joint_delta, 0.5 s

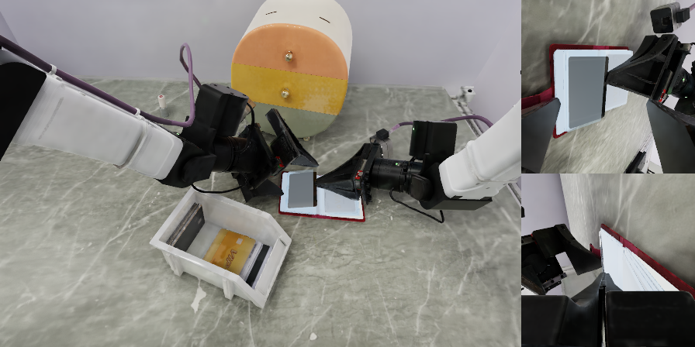R joints 0 123 49 37 -56 53, 393 -148 27, 45 83 -33, -7 -34 -94, 0. L joints -37 122 70 20 18 -62, 380 -86 54, 45 -73 -52, 2 -57 82, 91. Camera -14 -20 501, 66 -1 -75, 1 -100 3

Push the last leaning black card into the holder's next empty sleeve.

R488515494562461542499 L513499469605517479501
